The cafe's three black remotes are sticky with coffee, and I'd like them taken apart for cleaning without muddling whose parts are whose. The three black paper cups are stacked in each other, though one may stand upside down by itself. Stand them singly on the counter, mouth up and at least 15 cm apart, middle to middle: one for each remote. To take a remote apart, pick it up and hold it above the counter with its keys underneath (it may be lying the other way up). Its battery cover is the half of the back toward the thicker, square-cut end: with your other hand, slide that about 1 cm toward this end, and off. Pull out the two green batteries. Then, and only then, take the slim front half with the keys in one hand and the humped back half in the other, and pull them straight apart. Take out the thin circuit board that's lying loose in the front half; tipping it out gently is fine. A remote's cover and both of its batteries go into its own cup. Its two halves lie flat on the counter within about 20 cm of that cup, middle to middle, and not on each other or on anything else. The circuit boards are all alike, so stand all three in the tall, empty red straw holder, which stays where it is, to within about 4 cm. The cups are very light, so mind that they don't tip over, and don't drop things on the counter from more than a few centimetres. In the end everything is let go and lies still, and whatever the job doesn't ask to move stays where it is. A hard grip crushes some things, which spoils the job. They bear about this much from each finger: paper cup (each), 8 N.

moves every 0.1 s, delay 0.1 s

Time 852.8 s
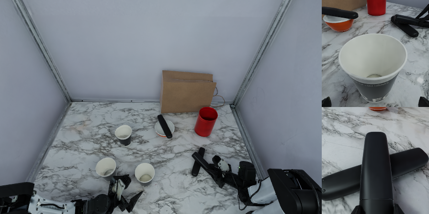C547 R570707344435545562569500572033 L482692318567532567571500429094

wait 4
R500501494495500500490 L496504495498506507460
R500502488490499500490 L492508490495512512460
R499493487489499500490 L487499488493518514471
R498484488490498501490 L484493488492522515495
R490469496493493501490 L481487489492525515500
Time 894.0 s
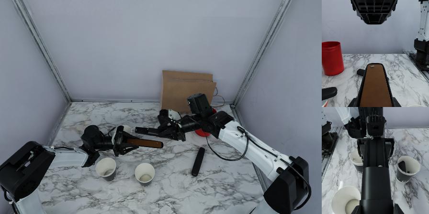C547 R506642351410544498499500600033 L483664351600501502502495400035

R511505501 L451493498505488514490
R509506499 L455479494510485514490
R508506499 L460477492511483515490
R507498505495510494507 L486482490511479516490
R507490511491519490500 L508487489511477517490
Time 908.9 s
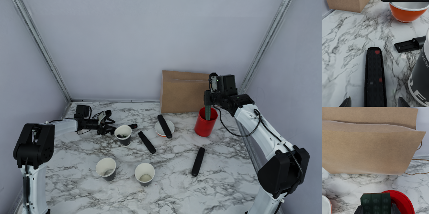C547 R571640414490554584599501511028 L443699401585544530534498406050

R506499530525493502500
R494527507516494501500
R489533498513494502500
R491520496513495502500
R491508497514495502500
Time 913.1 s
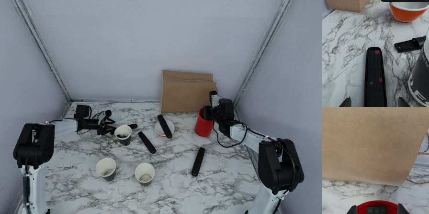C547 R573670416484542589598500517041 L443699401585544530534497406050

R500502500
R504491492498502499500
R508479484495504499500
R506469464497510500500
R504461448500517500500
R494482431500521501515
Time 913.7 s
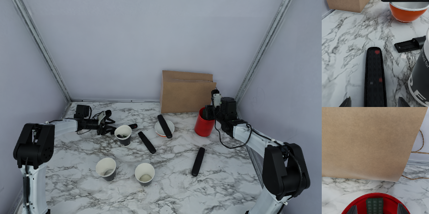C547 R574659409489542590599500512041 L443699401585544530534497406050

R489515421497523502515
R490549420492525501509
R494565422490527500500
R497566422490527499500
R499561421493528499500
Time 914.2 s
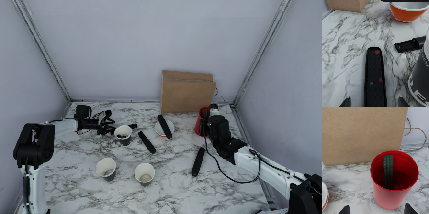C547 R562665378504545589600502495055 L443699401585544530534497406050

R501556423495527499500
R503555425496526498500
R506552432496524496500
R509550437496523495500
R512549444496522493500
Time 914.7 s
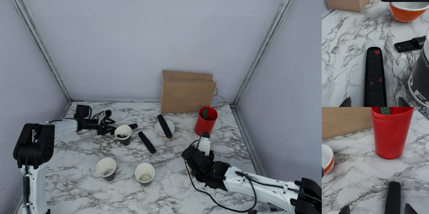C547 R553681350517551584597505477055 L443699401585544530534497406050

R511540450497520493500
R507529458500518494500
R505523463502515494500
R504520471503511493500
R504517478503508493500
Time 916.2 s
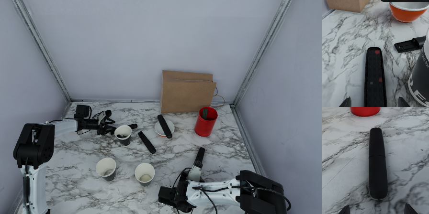C547 R549697330536553577591500458055 L443699401585544530534497406050

R502499501
R502500500
R502501500
R502502499
R502501499
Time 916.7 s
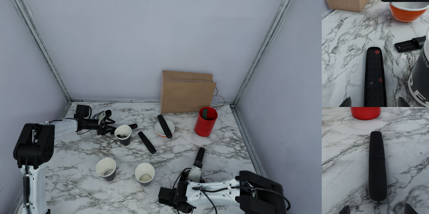C547 R549696331536551578591499458055 L443699401585544530534497406050

hold
hold
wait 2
R496505509500499503500
R493509517501497505500
R496514528502497505500
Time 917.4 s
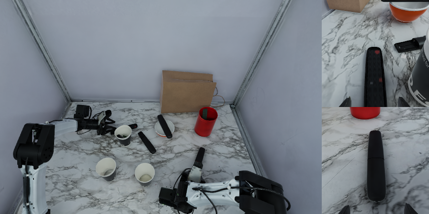C547 R549698331535552578592499460055 L443699401585544530534497406050

R500516536503497506500
R503515540503497505500
R504514540503497504500
R502510536503497503500
R501509532503497503500
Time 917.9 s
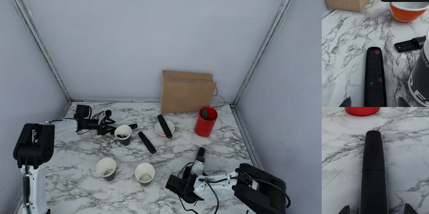C547 R556706343535552577591499459055 L443699401585544530534497406050

R501509526502497502500
R502510521
R502511516500499500500
R502512512498499500500
R500510508
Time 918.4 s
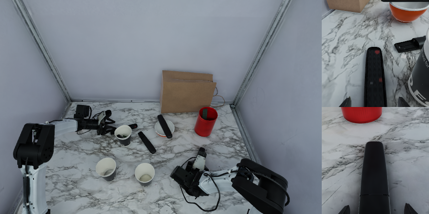C547 R559708350535550579591499460055 L443699401585544530534497406050

R499508505
R497507504
R497507503
R497507503
R498507502
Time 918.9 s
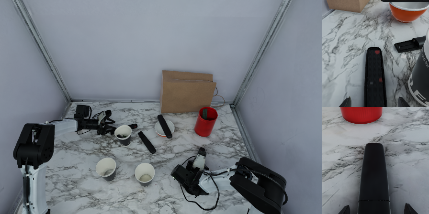C547 R559708350535550579592499460055 L443699401585544530534497406050

R498507502
R498505501
R498503501
hold
hold
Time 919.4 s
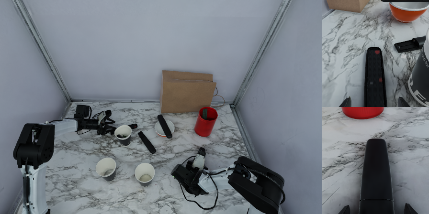C547 R558710351534553578592499461055 L443699401585544530534497406050

hold
hold
R501499500501501499460
R500499500501501499460
R500499500501501500460
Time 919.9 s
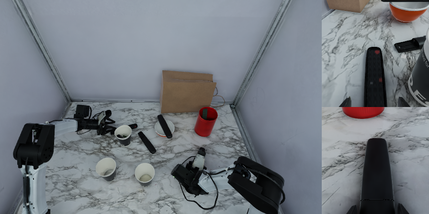C547 R558710351534553578592499461034 L443699401585544530534497406050

R500499500501500500467
R500499500501500500467
R500499500501500499467
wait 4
R500484500499499499490 L492495485500501500500
R499470500498498498490 L483490470500502500500
R487462501500489500490 L472480448499502500500
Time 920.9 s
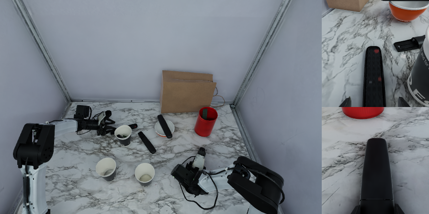C547 R560710350535553577592496461034 L442702397584546528534494406050

R471456504504480505490 L465462437
R457453499505466507490 L467447430503503499500
R451456490504455505490 L472445425503503499500
R448456483504447504490 L483450421500506499500
R443452482505443505490 L490457416496508500500
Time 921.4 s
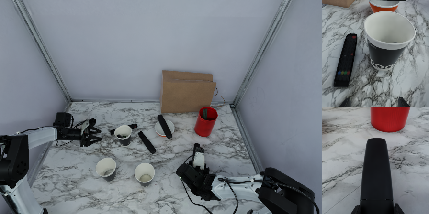C547 R551696347507552585600499493034 L429686372583547529536495407050

R441451480505441506490 L500456420495509501500
R441452478505441506490 L507454422495509501500
R445453478506444507490 L520452428495509502500
R450454477506446507490 L529452435496508503500
R452454475506447508490 L543454445496507504500
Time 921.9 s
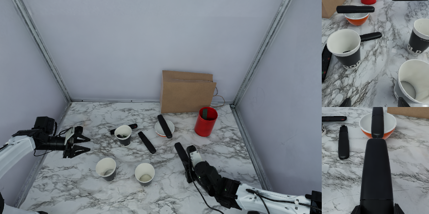C547 R537683341456551574587503550034 L431666348584548523528498404050

R452450473507448509490 L552457454495506505500
R451442473508448511490 L559460467495504506500
R451435472509448513490 L562460479496503506500
R454433472509447514490 L567462489497502506500
R456437471508447513490 L569463495499502506500
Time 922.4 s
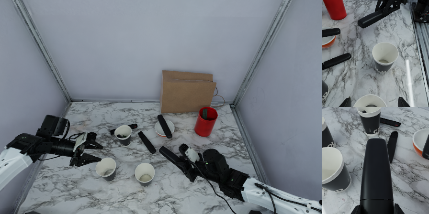C547 R524670336421547539548507588034 L459648329585553506509497400050

R460442473508450512490 L568469502499502506500
R464444474508453512490 L565474507500502506500
R471447480508462512490 L552481510501501504500
R477450487509471511490 L541484510502501503500
R486460489508480510490 L522491508
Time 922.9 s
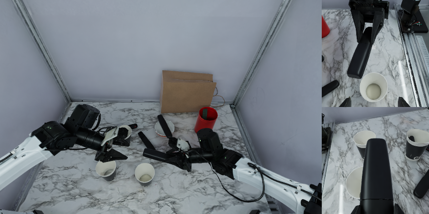C547 R513660334410542509512506599033 L481640329583556497499496400050

R493468489506486509490 L511493506502498501500
R497474489505489509490 L504497504502497501500
R497475491504491509490 L503498503502497501500
R497474492505491509490 L503498503502498501500
R497474493505492509490 L503497502
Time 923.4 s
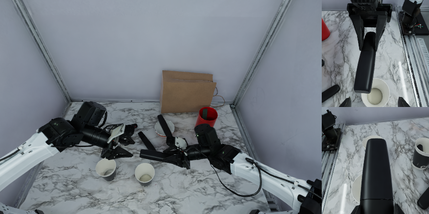C547 R512658333409541504506505600033 L483639330582557498501496400050

R497475493505493508490 L503497502
R497477494504494507490 L502496503
R497481495504495506490 L501496503
R499486496503497504490 L501497502
R500492498502499502490
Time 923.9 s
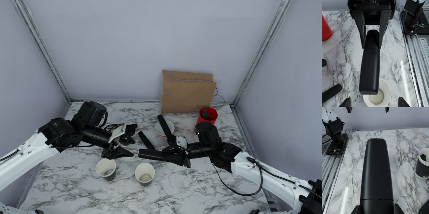C547 R511652331406534499499502600033 L484638331582557501502498400050

R501497499
hold
R500503501
R500503501
R500503501
R500503501
R500503501
R500503501
R500503501
R500503501
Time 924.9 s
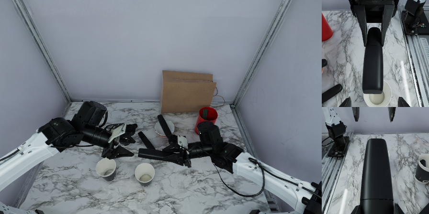C547 R511651331406534499499501600033 L484638331582557500502498400050

R500502501
R500502500
R500502500
R500502500
L511504503501500499500
R500502499 L523509507502501498500
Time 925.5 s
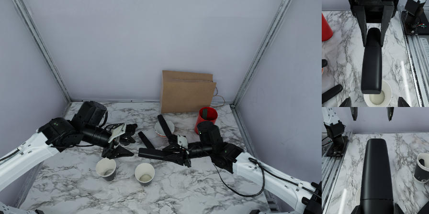C547 R511651331406534500500500600033 L484638331582557501502499400050

L528515506
L527520505
L518520503500500500500
L511520500499499502500
L505516501
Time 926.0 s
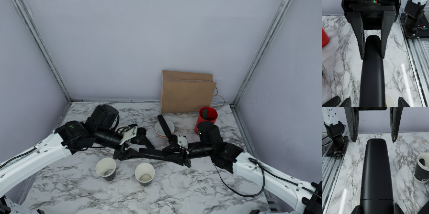C547 R511652331406534500500501600033 L494643331583555498498500400050

L502513501499498502500
L499510501
L498510501
L498509500
L498509500
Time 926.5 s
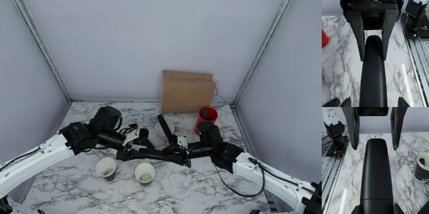C547 R511652331406534500500501600033 L494645332583555499499499400050

L498507500
L498503500
hold
hold
hold
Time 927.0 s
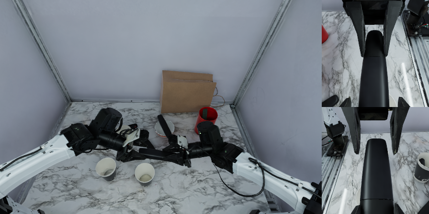C547 R511652331406534500500501600033 L494646332582557499500499400050

L499499499500501500460
L500499499500501500460
L500499499500501500464
L500499499500501500469
L500498499500501500469
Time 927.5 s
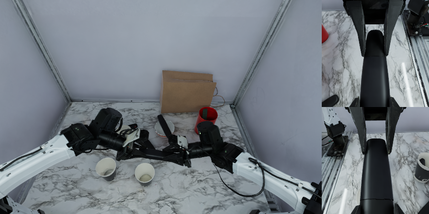C547 R511652331406534500500501600033 L494647332582557499500499400032

L500499499500501500469
hold
hold
hold
hold
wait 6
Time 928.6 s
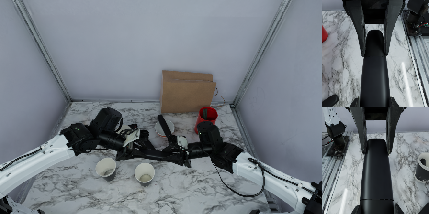C547 R511652331406534499499501600033 L494647332582557499500499400032

L493500498499501500490
L487500496498501501490
L479493492496502502490
L471485489495503503490
R501500502 L455472489496503503490
R503502501 L441461488496503503490
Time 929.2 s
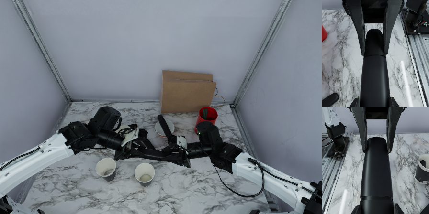C547 R510651331406534499500501600033 L487643332580559496499496400032

R502501501 L433475490499503507490
L432494491501504513490
L433519491501505526490
L436533493501506537490
L439540500504506546490
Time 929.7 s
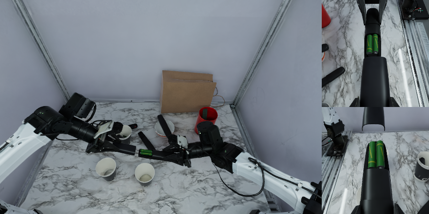C547 R511652331406534500500502600033 L467637331571570497496499400032

L437549506506506553490
L438556510507504556490
L442557512508504557490
L458558512509505552490
L472559513510505548490
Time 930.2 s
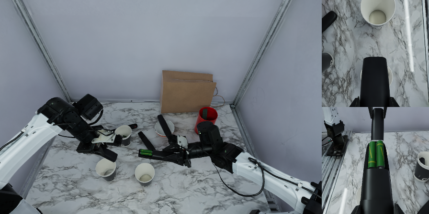C547 R511652331406535500500501600033 L452654334522598500488502401032

L485566511507503532490
L495571511505501517490
L494568510504498508490
L495562510505497504490
L495549507505497503490
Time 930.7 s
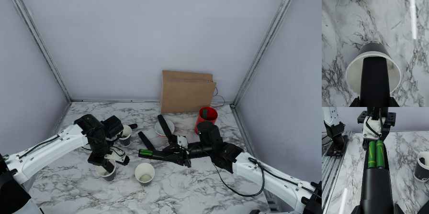C547 R511652331406535500500501600033 L450679334497600498480498402032

L494540505504497503490
L492529503503497504490
L489525500502497505490
L489519499501497506490
L489514499501497506490
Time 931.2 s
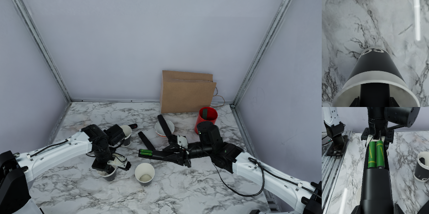C547 R511652331406534500500501600033 L449689334497600499480499402032

L490509500501497505490
L489509499501497505490
L489509499501497506490
L488509498500497506490
L490507498500497505490
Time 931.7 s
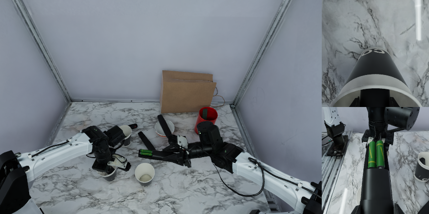C547 R511652331406534500500501600033 L449690334496600500481499402032

L493505499500498504490
L496503499
L498501500
hold
hold
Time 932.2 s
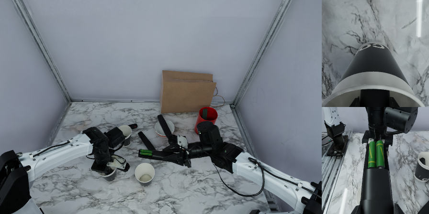C547 R511652331406534500500501600033 L447692334492600501483500401032

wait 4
L500500499500500500514
L500500499500500500508
L500500499500500500508
hold
hold
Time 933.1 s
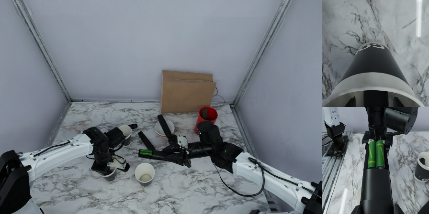C547 R511652331406534500500501600033 L447692334492600501483499401040

hold
hold
L496482493496500501500
L492465486493500502500
L501440487493499493500
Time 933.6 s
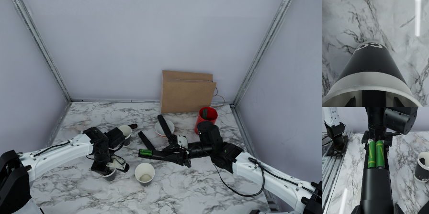C547 R511652331406534500500501600033 L446688332490599497484495401040

L512421491494497481500
L529411493495495468489
L539406494496493459489
L552407496497492454493
L563411497497492452500
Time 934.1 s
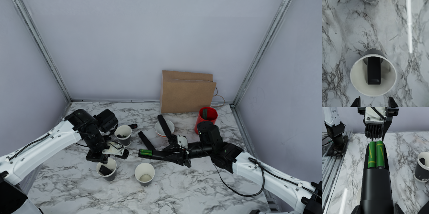C547 R511652331406534500500501600033 L456662334521598497489499401030

L573418498497493451500
L578422500498493451500
L577437499500495455500
L572446498501496460500
L553461493501499469500
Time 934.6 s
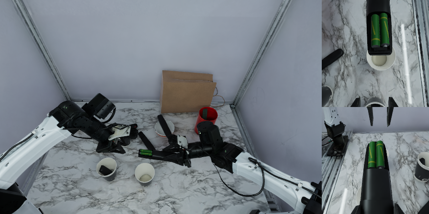C547 R511652331406534500500501600033 L481644333563578498500498400030

L535474491500500478500
L520478495501500484500
L514476497503501487500
L510474498504502488500
L508473498505502489500
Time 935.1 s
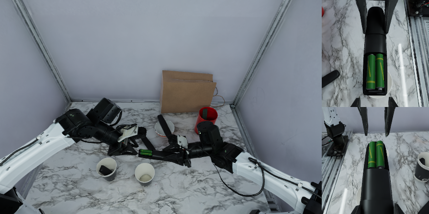C547 R511652331406534500500501600033 L486644333569573498502495400030

L507475496504503490500
L506475496504503490500
L505478496504503491500
L504484498503502494500
L503492500502501497500
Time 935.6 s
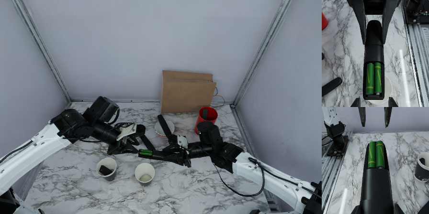C547 R511652331406534500500501600033 L487638331575567499500498400030

L502499501
L502502502
L501503502
L501503502
L501502502
L501502502
L501502502
L501502502
L500503502
L500503502
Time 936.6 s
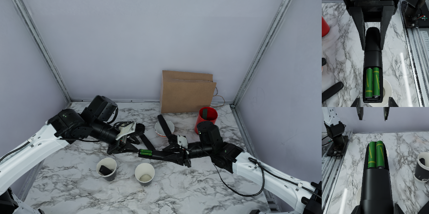C547 R511652331406534500500501600033 L488637331575566498499499400030

L499502501
hold
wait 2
L512502503501499498500
L525504506502499496500
L529511506502499496500
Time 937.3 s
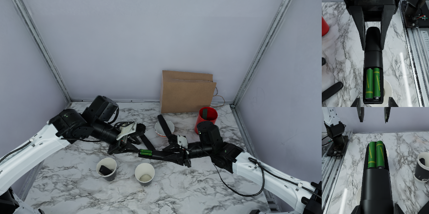C547 R511652331406534500500501600033 L490637331576565498499499400030

L526519505501499496500
L515521505501499498500
L506521503500499500500
L502516502
L500515501500499501500
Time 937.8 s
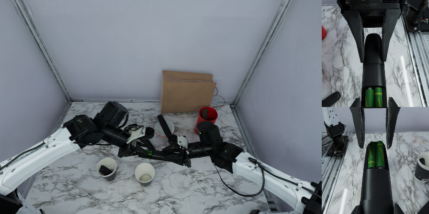C547 R511652331406534500500501600033 L496644332577564498498499400030

L499513500
L499508500
L499505500
L499505500
L499505500
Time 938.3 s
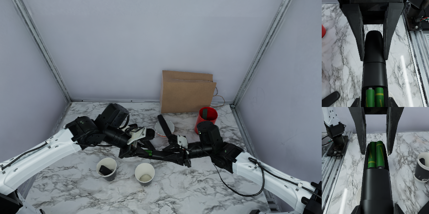C547 R511652331406534500500501600033 L496645332577564498499498400030

L499505500
L499505499
hold
hold
L499496500
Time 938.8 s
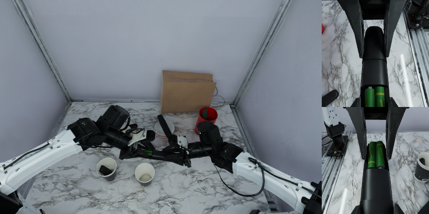C547 R511652331406534500500501600033 L496647332576565498499498400030

L499496500
L499496499
L499496499
L499496499
L499497499
L499498499
hold
